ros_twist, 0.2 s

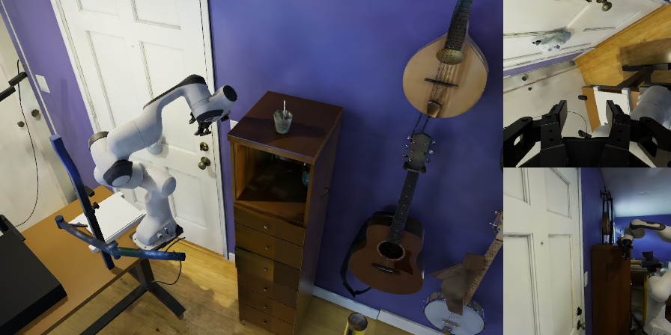R 66 233 -75, -68 -3 -74, 72 -21 -66, 47. Camera 1179 -681 856, -50 59 -64, 77 64 -1

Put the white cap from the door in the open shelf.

twist: {linear: {x: -0.087, y: 0.052, z: -0.044}, angular: {x: -0.15, y: 0.08, z: -0.03}}
gripper: {position: 0.048}
